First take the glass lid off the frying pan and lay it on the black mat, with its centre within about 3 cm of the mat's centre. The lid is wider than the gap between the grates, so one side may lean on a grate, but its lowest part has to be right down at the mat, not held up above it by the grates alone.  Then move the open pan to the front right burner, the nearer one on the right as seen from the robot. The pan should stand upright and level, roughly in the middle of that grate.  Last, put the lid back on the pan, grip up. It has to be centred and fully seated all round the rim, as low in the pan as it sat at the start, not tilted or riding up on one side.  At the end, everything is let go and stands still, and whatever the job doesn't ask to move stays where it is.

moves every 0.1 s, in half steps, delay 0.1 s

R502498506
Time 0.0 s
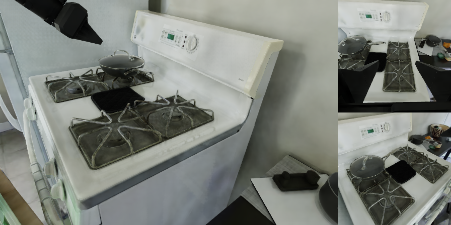C531 R456529377560564547562500421086

R510496525502494499500
R520492553502488499500
R528490583503484497500
R531492608505480496500
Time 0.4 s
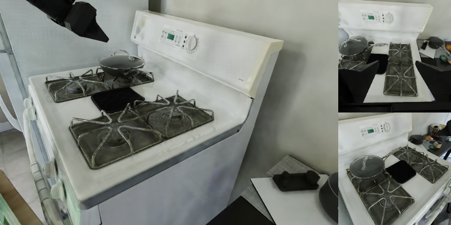C531 R460528386558564551566500425086

R533498630505476496500
R531504650506472495500
R523516664506470495500
R510528675506470495500
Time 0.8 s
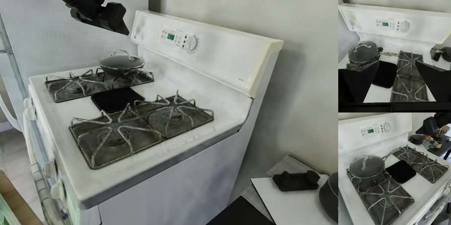C531 R466531415549560563579501438086

R497544680506470495500
R484556678506470495500
R471564670506470495500
R461568658506472495500
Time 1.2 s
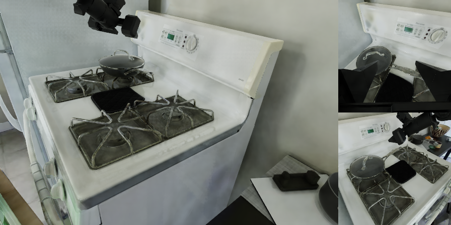C531 R463543450536557574590501456086

R450572641506474498500
R451568617506478498500
R452558593506482498500
R463544566503486497500
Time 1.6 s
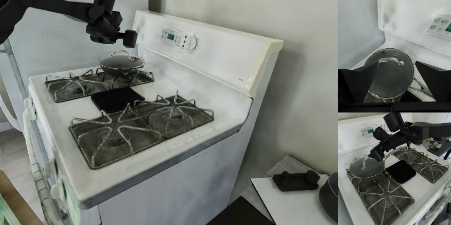C531 R452558475524553581596501471086

R476524540502492499500
R491508515
hold
hold
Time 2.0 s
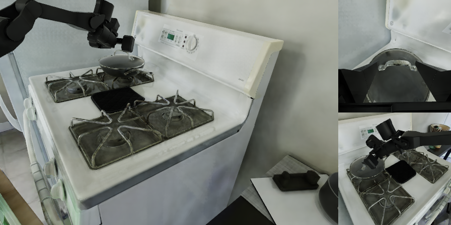C531 R449562479521553582597501475086

hold
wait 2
R500496500
hold
hold
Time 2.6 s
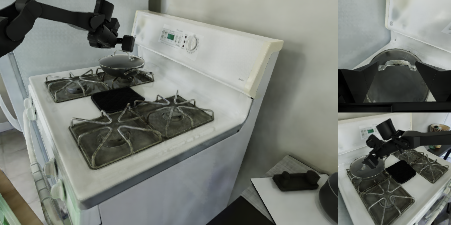C531 R449561479521553582597501474086

hold
R503512507
R507536518502500499500
R508542519
R504530512
R501508504
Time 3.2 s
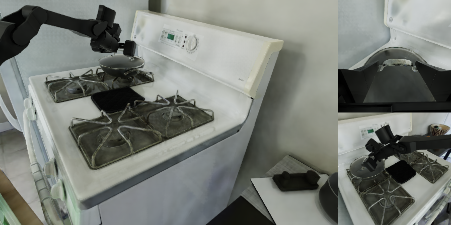C531 R451568482521553582597500474086

R500496500
hold
hold
hold
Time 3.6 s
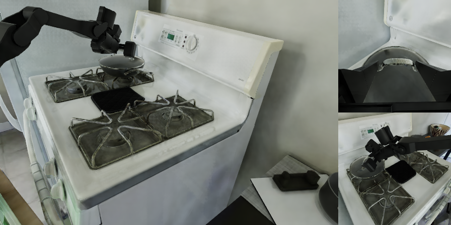C531 R451568482522552582597500474086

R500496503
hold
hold
hold
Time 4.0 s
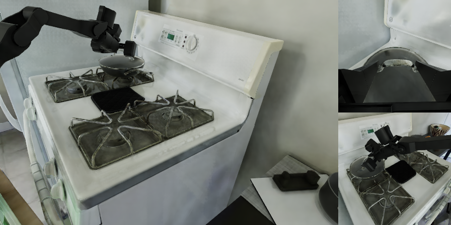C531 R451567482522552583597500475086

hold
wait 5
R502498499502500499460
R499500498500500500460
R499500498500500500460
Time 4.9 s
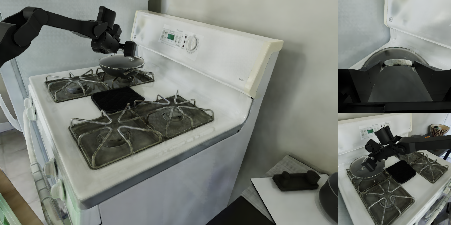C531 R451567482522552583597500474072

R500500500500500500460
R499492498500500500460
R500480497500500500460
R497468500
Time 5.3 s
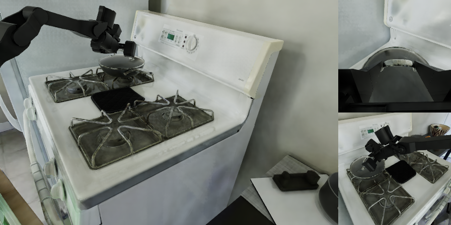C531 R450567482522553582597500474071

R497458500
R497446484504502499490
R499438467
R498458476
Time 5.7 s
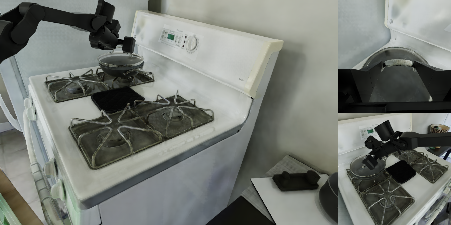C531 R450560479522554582596500474071

R502476493
R500490500
R498492501
R500490500
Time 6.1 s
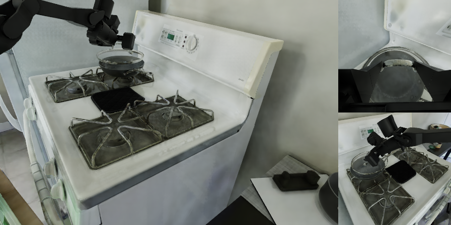C531 R450559478522554581596501473071

R501488502
R501490502
R500492500
hold
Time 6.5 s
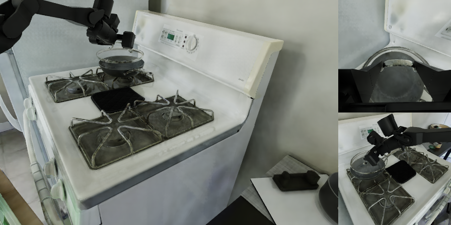C531 R450557478522552582596500473071

hold
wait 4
R503498497
R503498487500502500490
R509492472500504500490
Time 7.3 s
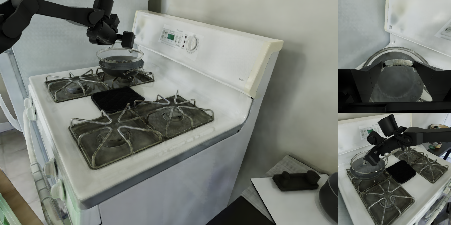C531 R450557477523552582596500473071

R515490455498506501490
R517486442498508501490
R514488429497508500490
R511490419498508501490
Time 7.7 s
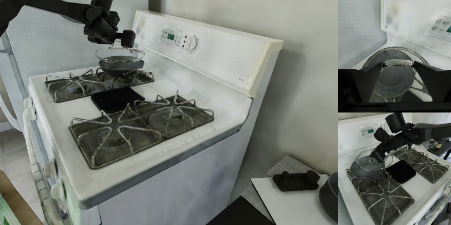C531 R453553466526553581595500469071

R511494409498508501490
R506498403498508501490
R501504399498510501490
R496510397498510501490
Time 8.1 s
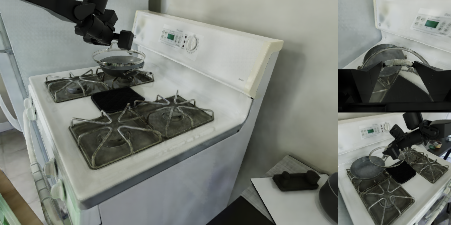C531 R455552447531554579593501463071

R491516399498508501490
R487520405497508500490
R485522412498508501490
R484524423498508501490
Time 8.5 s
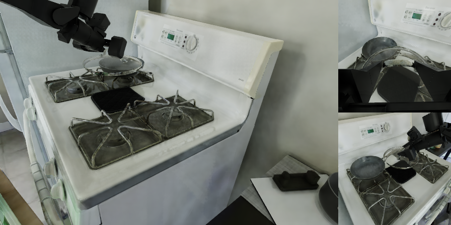C531 R453554428535554576590501457071

R485522437
R489516455500504500490
R493512472
R497506490
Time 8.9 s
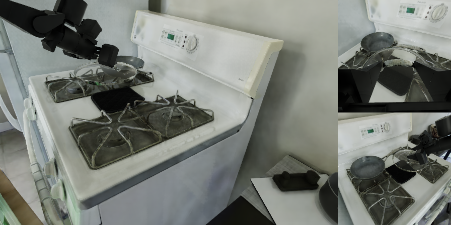C531 R450556418538554575589501454071

R500504497
hold
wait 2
R508514507496500498490
R525550524492500493490
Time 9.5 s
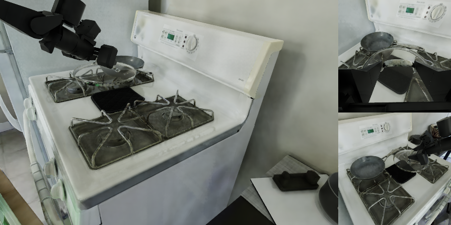C531 R451557418538554575589501455071

R544592539486500489490
R551622541483500485490
R543620534483500485490
R526586520487500490490
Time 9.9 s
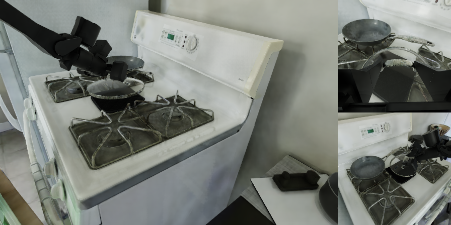C531 R459578425542558570589488456071

R510536510495500497490
R504508502
R499506498
R500506497
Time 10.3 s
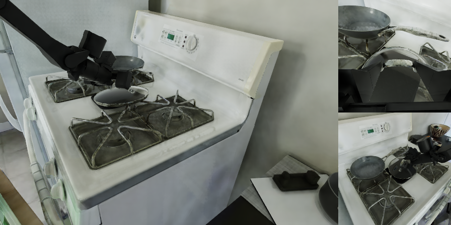C531 R460581427543558569589485457071

R500508497
R500506497
R500504497
R499506498
R499504498
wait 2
R500502500500500500516
R500502500500500500516
R500500500500500500515
hold
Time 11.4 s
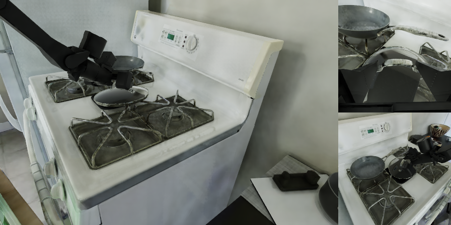C531 R460582426543558569589485457086

hold
hold
R497488500
R494478499
R492468496
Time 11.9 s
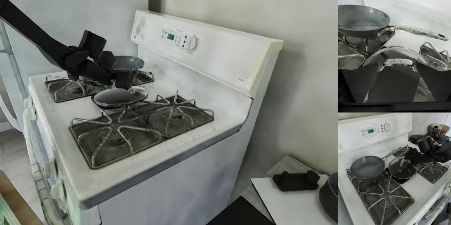C531 R460580426543559569589485457086

R490462498499498498500
R488460507495490494500
R484462515491484489500
R490478510494490492500
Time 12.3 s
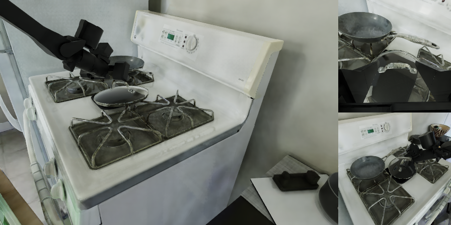C531 R457573427541559569591481462086

R497492505
hold
hold
hold
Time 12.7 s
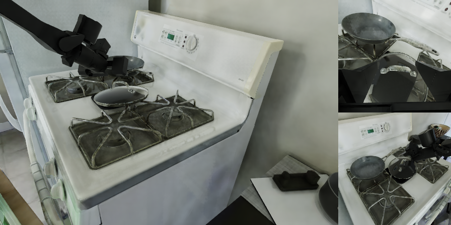C531 R456572428541560569591480464086

R501498504499498498500
R502500509493494495500
R500500518487488490500
R494502528480480485500
R493500536476474480500
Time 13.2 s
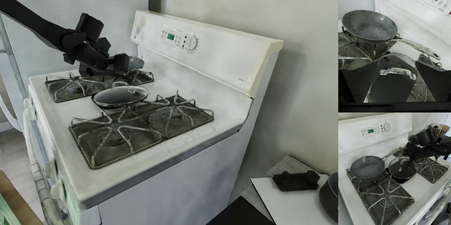C531 R456572432539563568592472473086

R490502542471468477500
R487502544469464474500
R484502547467458472500
R479502548467454472500
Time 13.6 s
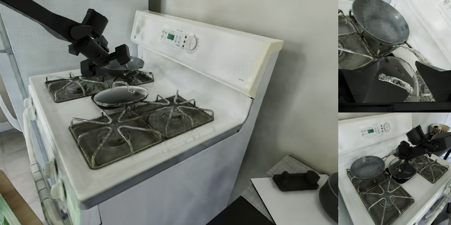C531 R453573441533570563589454504086

R475502546467452472500
R471504544466452471500
R470504540469452471500
R471504534470452473500
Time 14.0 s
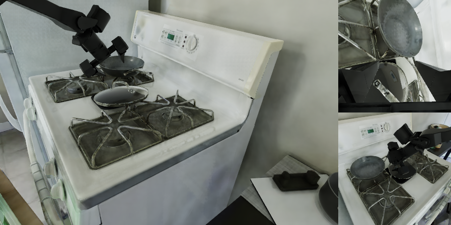C531 R447574450527578556571444544086

R470504530473454476500
R471504524475458479500
R472504520479462484500
R479504515481468487500
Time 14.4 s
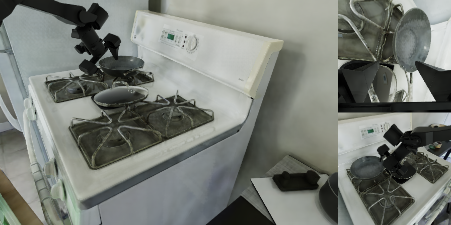C531 R441575455522584550545446571086

R485502510487476490500
R491502505492486493500
R495502504
hold
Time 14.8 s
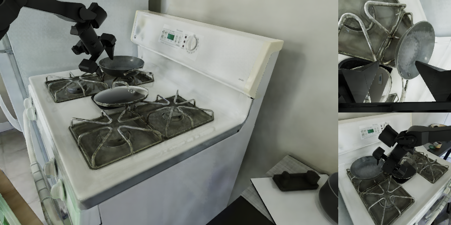C531 R439575456519586547534449579086

hold
hold
hold
hold
R503504503502500499460
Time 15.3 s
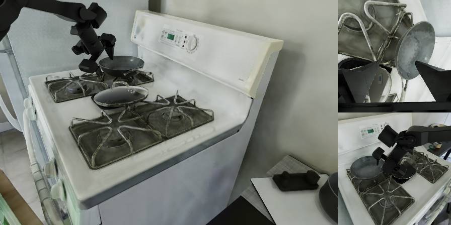C531 R439575456520586547534449579086

R502512506500500500460
R502514509500500500463
R504510505500502500485
R501508504500500500506
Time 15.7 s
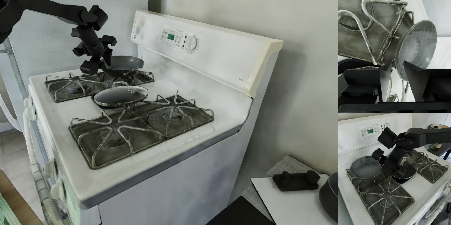C531 R439577457520586547534449579037

R501510504
R499510506
R501508507
R502506506
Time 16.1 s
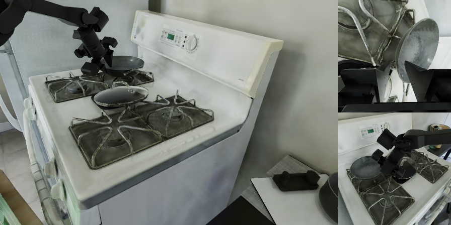C531 R440579458520586547534449579033

R501506504
R500508503
R501508504
R502506506
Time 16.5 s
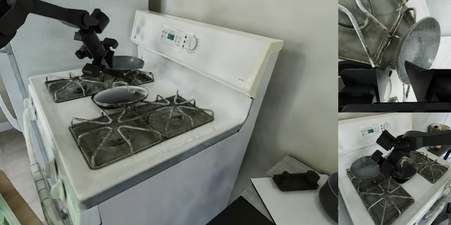C531 R440580459520586547534449579033

R502506506
R502508506
R501508504
R499508506
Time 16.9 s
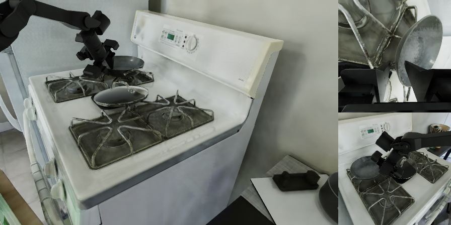C531 R441582460520586547534449579033

R501506504
hold
hold
hold
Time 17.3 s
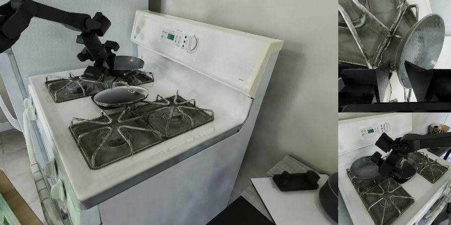C531 R441583460520586547534449579033

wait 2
R498498501502500499466
R500500500499500498466
R500502500500500500481
R500496500500500500495
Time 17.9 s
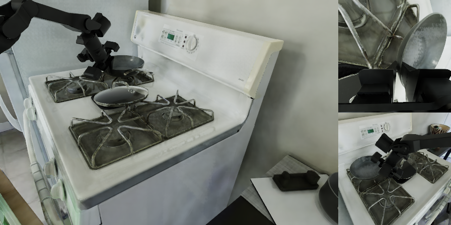C531 R441584460520587546534450580004

hold
R501494502
R500486500
R499480496
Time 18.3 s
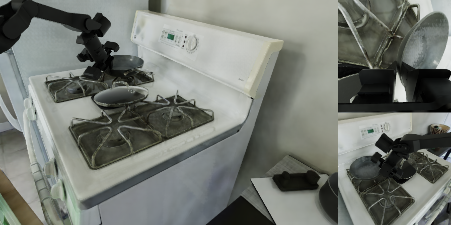C531 R441584460520587545534450580004

R502462480503504500496
R501444466504506499496
R502438449504508499496
R505440439502512499496
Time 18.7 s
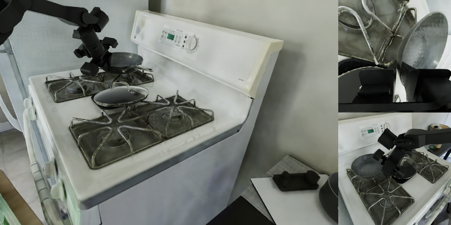C531 R440575454521587546536450579004

R504464461500508500496
R501484486
R500494500
R497496503
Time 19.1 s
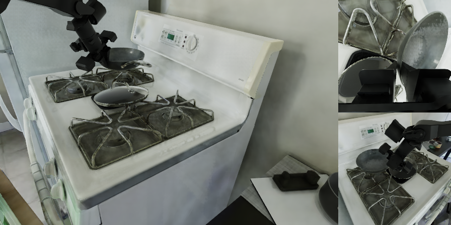C531 R441571448522587544540450577004

R501494502
R503494500
R501496502
hold
